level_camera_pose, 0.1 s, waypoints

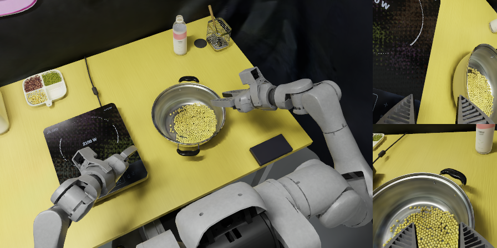R 122 957 698, -59 67 45, 72 18 67, 52. L -187 981 484, 22 70 68, 60 -65 47, 53. Camera 1128, 0 85 53, 100 0 0
R530739424441567545572518567052 L453745371522570568560435547053

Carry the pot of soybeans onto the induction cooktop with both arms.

R529745439445580525567524570047 L467747385515585551562452562046
